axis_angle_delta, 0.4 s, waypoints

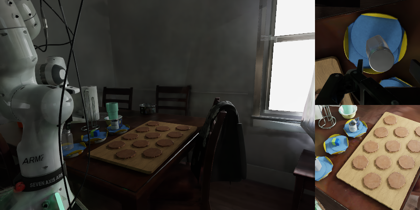R 194 370 140, 0 0 -100, -4 100 0, 76. Camera -123 -622 437, 69 69 -21, 70 -71 -4

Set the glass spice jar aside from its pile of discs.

position: -0.1 -0.5 -2.4; rotation: -0.47 0.81 -0.35 0.4
